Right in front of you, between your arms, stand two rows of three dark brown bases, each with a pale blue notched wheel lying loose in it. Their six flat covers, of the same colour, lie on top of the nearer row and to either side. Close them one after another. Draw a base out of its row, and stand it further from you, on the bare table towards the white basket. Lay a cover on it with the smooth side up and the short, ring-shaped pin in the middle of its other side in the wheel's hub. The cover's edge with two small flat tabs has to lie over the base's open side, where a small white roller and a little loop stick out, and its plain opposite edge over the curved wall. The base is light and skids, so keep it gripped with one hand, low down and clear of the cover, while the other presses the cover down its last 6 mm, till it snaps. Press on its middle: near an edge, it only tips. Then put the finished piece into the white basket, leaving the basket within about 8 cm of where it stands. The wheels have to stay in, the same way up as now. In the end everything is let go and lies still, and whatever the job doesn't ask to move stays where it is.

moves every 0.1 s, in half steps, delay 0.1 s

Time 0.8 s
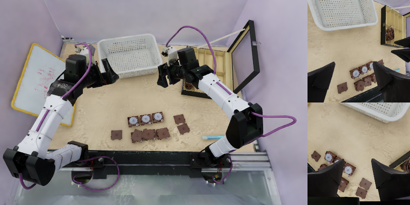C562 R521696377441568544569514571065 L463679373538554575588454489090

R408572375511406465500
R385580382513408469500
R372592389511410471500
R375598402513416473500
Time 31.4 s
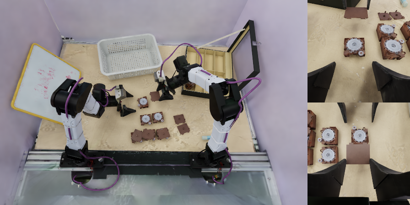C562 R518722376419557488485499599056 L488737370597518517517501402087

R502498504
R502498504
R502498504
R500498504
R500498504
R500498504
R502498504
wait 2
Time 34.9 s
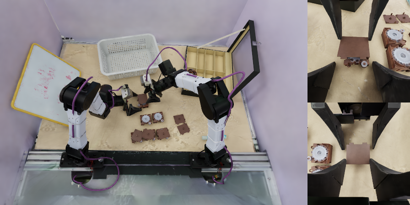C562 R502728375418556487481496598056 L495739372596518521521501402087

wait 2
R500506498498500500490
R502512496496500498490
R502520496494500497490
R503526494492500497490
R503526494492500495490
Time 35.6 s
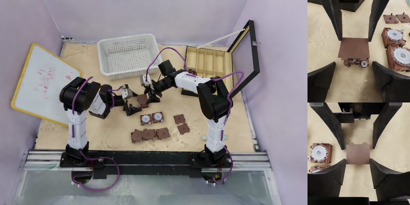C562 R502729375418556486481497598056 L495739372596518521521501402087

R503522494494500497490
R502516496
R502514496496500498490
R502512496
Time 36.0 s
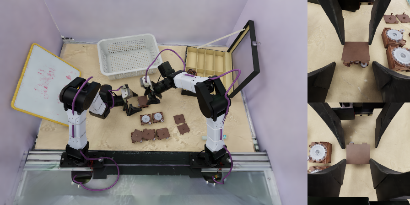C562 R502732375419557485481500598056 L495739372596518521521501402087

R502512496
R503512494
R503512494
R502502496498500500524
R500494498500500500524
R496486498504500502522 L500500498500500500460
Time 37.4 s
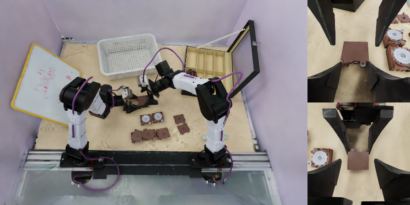C562 R498727374418556487481495598078 L495739372596518521521501402057

R497470508508504505460
R497486506504502502460
R500502504500502500460
R502522500496502498465
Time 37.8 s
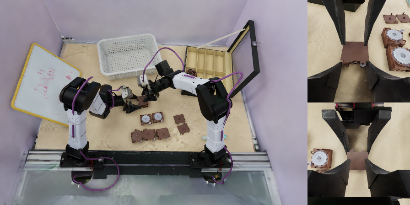C562 R498727374418556487481495598018 L495739372596518521521501402057

R504538496492502495483
R505550494489502493500
R507558491487502491500
R524568484486506481500
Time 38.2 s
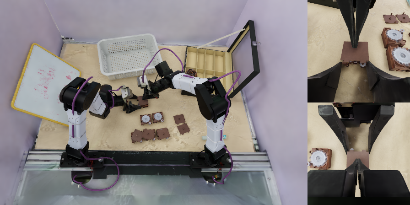C562 R498731374419557486481498598000 L495739372596518521521501402057

R540572478485508472500
R562602462478510458500
R584632446469512445500
R605656430464514432500
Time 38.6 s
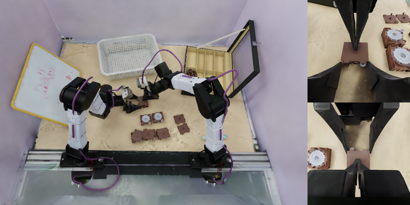C562 R498732374420558486481498598000 L495739372596518521521501402057

R627676414457514424500
R653698394451516409500
R677718374444516394500
R683716373444516392500
R690716368444514390500
R681710375446514394500
R672704380447514398500
R640672405456514417500
R605640430466512436500
R577604449474510453500
R547568470483508470500
R524536482489504487500
R500496496498500502500
R500498496
R504504496
R505504494
R505504494
R504504496
R504504496
R505504494
R504504496
R504504496
R504504496
R504504496
R504504496
R504504496
R504504496
R504504496
R504504496
R504504496
R502502496
R502502496
R502502498
R502502498
R502502498
R502502498
R502502498
R502502498
R498490498500500502500
R496476500500500504500
R504470500
R514466503
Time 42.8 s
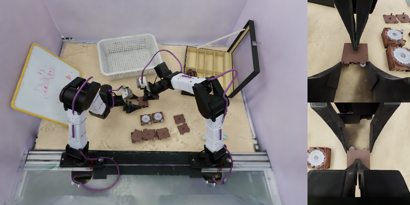C562 R499732374420558486482500598000 L495739372596518521521501402057

R534450503504498502500 L500490500502500500490
R550434505508496503500 L500482500504500498490
R577410497512494499540 L500452504508498499490
R594392487514492497540 L499422508510496499490
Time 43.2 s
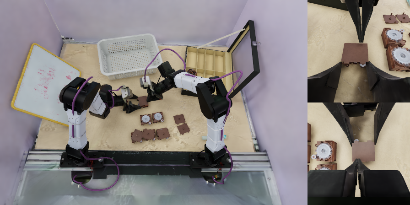C562 R506730372422561484485506599003 L495738373596517521521501402057

R612384467515490489540 L498380520506492501490
R621386449516490483539 L497358528500488504490
R602406440516490477535 L495366550489484507490
R581426433517490473521 L495380572483480510490
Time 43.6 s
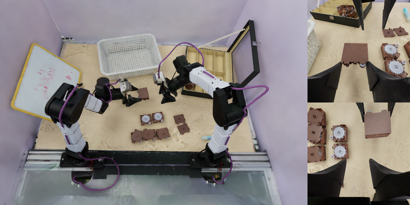C562 R526713367427567488486503599075 L496713377596512525523511403057

R521464432517492471500 L492430602481480512490
R476496433517494471500 L490472622479480512490
R413530441519496474500 L485504651487480509490
R373546460522504478500 L482522671493480507490
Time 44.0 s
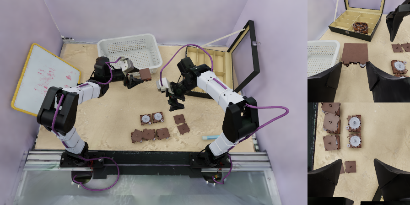C562 R526711352439578485481504598076 L498699395594513530529510405057

R360556489528510485500 L483524681499480506490
R359560506531516491500 L486510684508482505490
R383562525528518497500 L488498686514482503490
R403560529526518501500 L486496686516484504490
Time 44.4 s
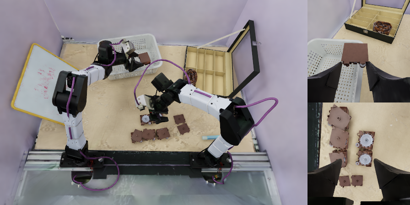C562 R509722343449585489479501598076 L498700423592513537536512407057

R430540535522514506500 L485524671508484505490
R446522539521510510500 L483552659497486506490
R456504538519506514500 L482598625483488508490
R461494532517502514500 L483632597473490511490
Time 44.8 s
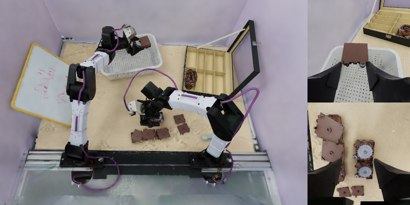C562 R505729344452587494485498599076 L498702447590510542540517410057

R463490527515500513500 L482652561467492513490
R465488525513500511500 L482656538467494511490
R468490523513498511500 L482636518475494510490
R468490521513498511500 L481614510483494508490
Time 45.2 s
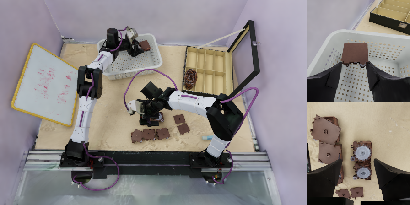C562 R504729345450587497487496599076 L498725456589521541541504409057

R470490519511498509500 L483582508491494505490
R476492516509498509500 L483556512498496504490
R483492512506498505500 L485538515502496504490
R489492509504498504500 L484524517504496502490
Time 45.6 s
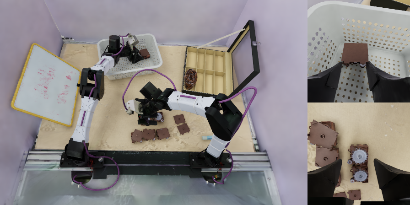C562 R501729347447585499486492599076 L498737455588525540541498409057

R493492505 L485512515506496503490
R496492504 L485508515506496503490
R496492504 L485508515506496503490
R498494502 L485508515506496503490
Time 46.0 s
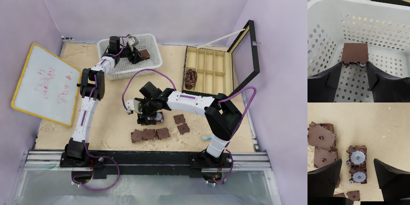C562 R500729347447585500486492599076 L498737455588525540541498409057

R500496502 L485508515506496503490
L485508515506496503490
L485508513504496502490
L489508509
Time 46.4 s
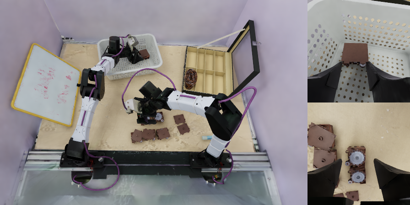C562 R500728348447585500486491599076 L497738456588524540542500409057

L493506505
L498506502
L500506498
L500506498
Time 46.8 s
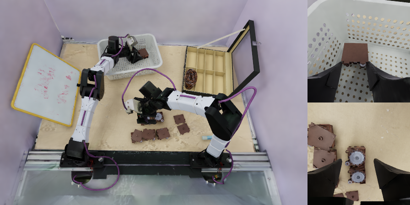C562 R500728348447585500485490598076 L496738457588524542543501410057

L500506498
L500506496
L500506498
L500506498
L500506498
L500506498
L500506498
L500506498
L500506496
L500504498
L500504496
L500504496
L500504496
R498506500500502498500 L500506496
R498512498 L500504498
R498528500497504494500 L500504498
R498544500495504491500 L500504498
R498558500491504489500 L500504498
R498560502491504489500 L500504498
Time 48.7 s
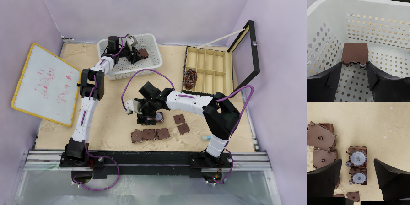C562 R501733347450587497485495599076 L496738457588524542543501410057

R493544505495504493500 L500504498
R491530507498504496500 L500504498
R489516509 L500504498
R489508509 L500504498
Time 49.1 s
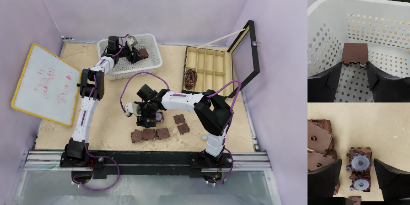C562 R501738346454588494485499599076 L496738457588524542543501410057

R491506507 L500504498
R493506507 L500504498
R493508505 L500504498
R493506505 L500504498
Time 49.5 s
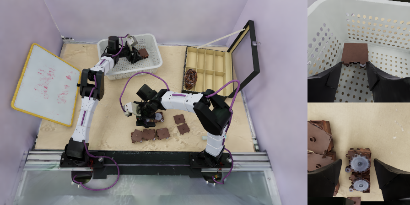C562 R501738347453588494486499599076 L496738457588524542543501410057

R493506505502502500460 L500504498
R496506504502502500460 L500504498
R498502504502502500460
R500502502502500500460
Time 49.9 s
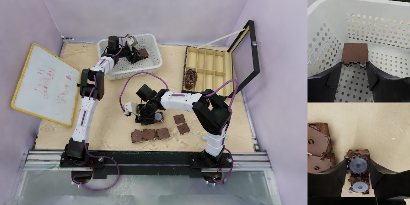C562 R500739347453588495487499599049 L496738457588524542543501410057

R498496500504500500460
R498490498504500500460
R492472499506500505490
R488454499509498509490
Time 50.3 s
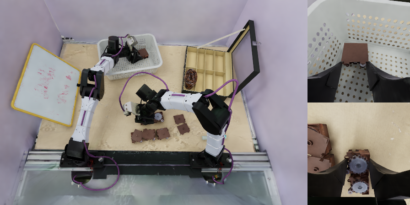C562 R500739348453588496488498599049 L496738457588524542543501410057

R483432506511506513490
R481412514514512517490
R485410529513530515490
R490418537509544513490
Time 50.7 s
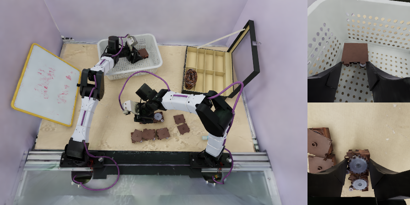C562 R498732349449586502492494599049 L496738457588524542543501410057

R500444546501564506490
R507466551496580502490
R513480557494592499490
R516486564492598499490
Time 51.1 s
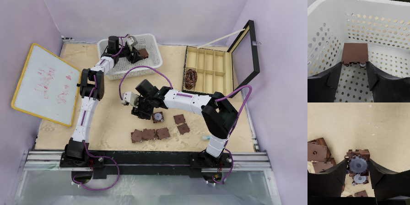C562 R498727354451586516523494597049 L496738457588524542543501410057

R517498570492602499490
R519510570490604499490
R524518569492606497490
R524522567494608497490
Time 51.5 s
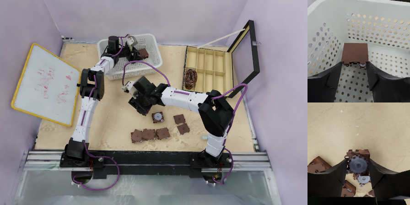C562 R497728361462587532563499577049 L496738457588524542543501410057

R524526565496606498490
R526530561496602498490
R527534553498590498490 L500502498500500500522
R528536545500578496490 L500502500500500500522
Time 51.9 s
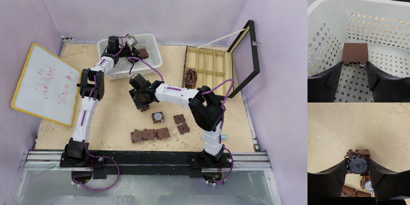C562 R497733370479588543591501541049 L496738457588525542543501410057

R527532531502556496490 L500492500502500500521
R526526525502542496490 L501470508506500499500
R525516516502526496490 L501438510512498497500
R523510516504518496490 L501404512518498496500
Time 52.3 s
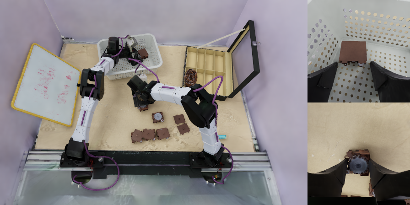C562 R498738372489589545598502521049 L496739456588525540542500409077

R519508512503510494490 L501352512527498495500
R521508512503508494490 L503300512535498493500
R521508510503506492522 L506258501545502492500
R521508510503506492522 L507224491553506491500
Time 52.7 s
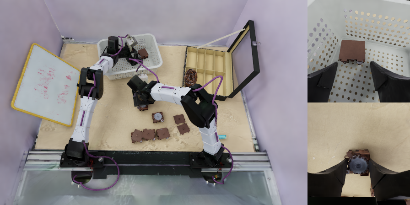C562 R498738372489588546598503519049 L494733455586527542544500410077

R521500510505506494521 L507248444546512498500
R519488510504506496500 L509290404537518508500
R519464508508506503500 L510350358523522516500
R520444506511506509500 L520384335516528522500
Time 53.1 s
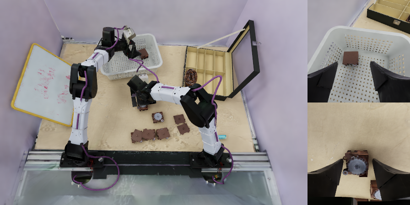C562 R499739373490588546598502518070 L492711442587528541541507409077

R534418505514510523500 L523406323512530525500
R544392506516514538500 L521414323509530527500
R559378510516524560508 L515420325507528527500
R565376510513528574508 L511426324505528527500
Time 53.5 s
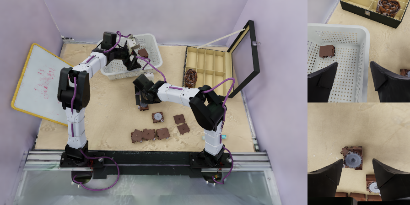C562 R505729373484584551599512511072 L495706413586544526527506404077

R570386507510530585506 L509444324507528529500
R568392505509530591500 L507460324507530531500
R552390501511526597500 L507484326511534533500
R538384500511522599500 L506498332515536536500
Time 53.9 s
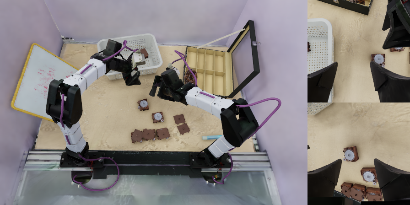C562 R522715374466571561587548492077 L495705384579560511511503401077

R508374501514514602500 L506512338519538536500
R488370501516508604500 L505516342521538536500
R462394498520502604500 L505516348521538534500
R450418497522498605500 L506516352521536532500
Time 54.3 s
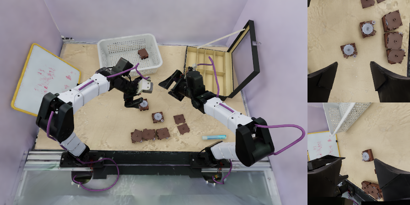C562 R526703376449551570560579486077 L495712357565576497492503400077

R446452497525496597500 L508518356521534530500
R450468501527496591500 L512520358519532528500
R460462500529496575500 L513530389516522522500
R466444497532496565500 L516536417515512513500
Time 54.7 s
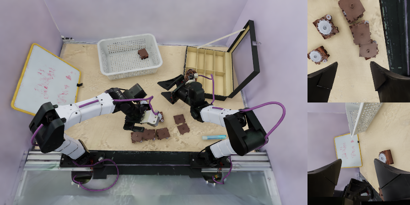C562 R520708377437525573521597485077 L494721327542590486464503407077

R479426492533494549500 L518532464512500501500
R487418491531496533500 L528522497511494491500
R493428487526496521500 L543500516510492481500
R496450483519494512500 L550486519508494479500
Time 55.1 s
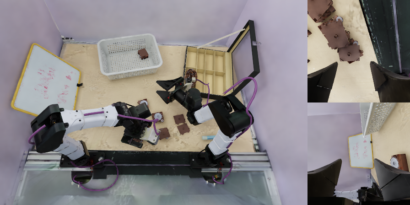C562 R517704378434508575504600493077 L489728320532594487461500408077

R496468483513494507500 L549480517506496476500
R498476484510496505500 L547476513506496478500
R498482484508496503500 L545476512504498478500
R497488488504496500500 L543476510504498480500
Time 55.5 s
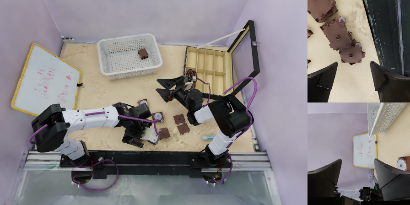C562 R517700378434502575501600498077 L490729321533594489462502407077

R497490492 L541476510504498480500
R498494496 L535478507504498484500
L528480505501500486500
R500506500 L520482502501502490500
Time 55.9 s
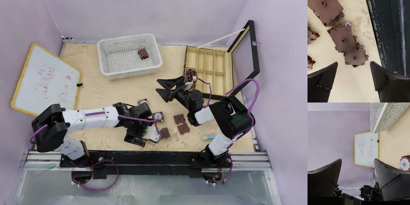C562 R517698376433500574500600500077 L494729322537592491464506407077

R500506500 L514484499501502492500
R500506502 L508488499
R500506502 L502494496
R500506502
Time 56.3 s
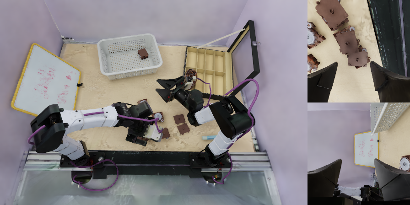C562 R517698376432500574500600500077 L496726323541591492464508407077

R500506502 L496502498
R500506502 L496502500
R500506502 L496502500
R500506502 L496502500
R500504500 L496502500
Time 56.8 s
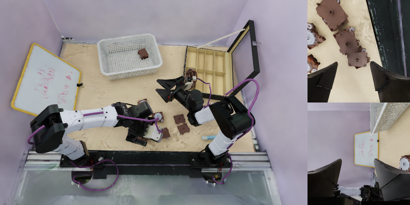C562 R517698376432500574500600499077 L496726323542591491464508407077

L496502500
L496502500
L496502500
hold
L496502500
hold
L498508500498500504500
L498512500
L498524500497502508500
L498536500495502512500
L498546500495502514500
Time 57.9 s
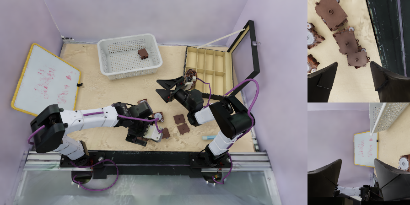C562 R517698376432501574500600499077 L496728322540591491464506407077

L500546500495502514500
L504534502497502508500
L508526505
L510518505
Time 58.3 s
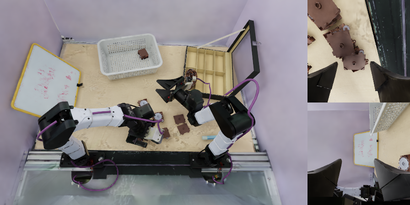C562 R517698376432501574500600499077 L495733322534593488463501407077

L508514505
L506512505
L504512502
L504512502
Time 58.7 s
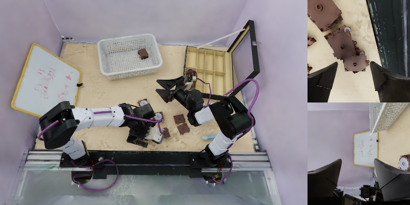C562 R517698376432501574500600499077 L495733322534593488463502407077

L502512502
L502510502
L500508502
L500504502
hold
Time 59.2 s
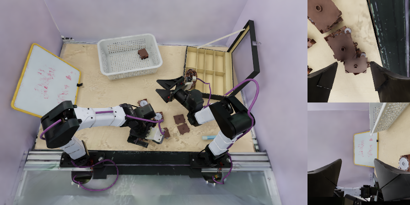C562 R517698376432501574500600499077 L496734323534593488462502407077

L496502500
L496502498
L496502498
L496502498
L496502500
L496502500
L496502498
L496502498
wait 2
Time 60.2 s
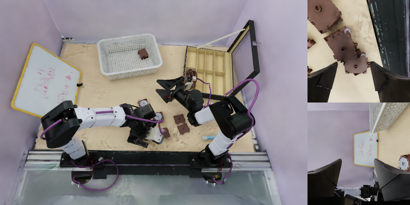C562 R517698376432501574500600499077 L496734322534593488462502407077

hold
hold
L500500500500500502460
L500498500500500502460
L500498500500500502460
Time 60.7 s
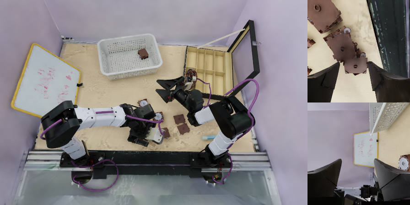C562 R517698376432501574500600499077 L496734322534593488462502407056

L500498500498498502460
L496496502500498500460
L492492503500500500460
L481484506500500496490
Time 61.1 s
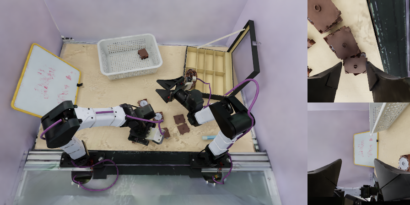C562 R517698376432501574500600499077 L496734322534593488462502407056

L473474507503500494490
L467454509503498488490
L467436507506498482490
L477432512498488476490
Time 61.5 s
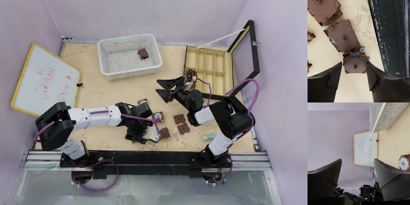C562 R517698376432501574500600499077 L492730324537592490464505407056

L484436517491476471490
L493450531477456468490
L500462540465442465490
L510466547458432460490
